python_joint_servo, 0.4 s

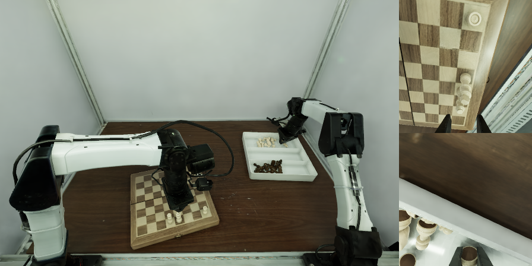R joints -3 145 128 -61 -6 -26, 535 -414 19, 20 9 -98, 40 -92 -1, 16. L joints -68 109 93 -75 -1 -1, 135 72 119, -1 3 -100, -92 -39 0, 26. Camera -177 6 656, 78 0 -63, -1 -100 -1
right.servo_j([-0.060, 2.534, 2.233, -1.073, -0.113, -0.462])
right.gripper.move(0.016)
left.servo_j([-1.185, 1.910, 1.631, -1.317, -0.009, -0.019])
left.gripper.move(0.026)

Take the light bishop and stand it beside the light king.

right.servo_j([-0.060, 2.530, 2.232, -1.073, -0.113, -0.462])
right.gripper.move(0.007)
